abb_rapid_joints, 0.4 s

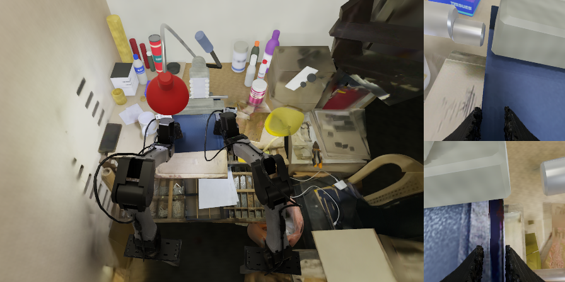R joints 26 124 87 5 8 20, 557 6 13, 82 23 -53, 13 -97 -21, 20. L joints -1 106 58 17 -8 -17, 510 236 14, 86 11 -50, 23 -95 19, 21. Camera -92 11 854, 54 3 -84, 9 -100 2
T_ROB_R: MoveAbsJ [25.5,123.8,87.1,4.9,8.0,19.5], vmax, fine, tool0;
T_ROB_R: g_MoveTo 19.7;
T_ROB_L: MoveAbsJ [-1.4,105.6,58.3,17.0,-8.1,-17.2], vmax, fine, tool0;
T_ROB_L: g_MoveTo 20.7;

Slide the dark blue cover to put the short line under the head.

T_ROB_R: MoveAbsJ [25.6,124.4,87.4,3.8,5.9,19.0], vmax, fine, tool0;
T_ROB_R: g_MoveTo 32.0;
T_ROB_L: MoveAbsJ [-1.9,106.5,59.0,14.6,-6.4,-17.9], vmax, fine, tool0;
T_ROB_L: g_MoveTo 32.2;
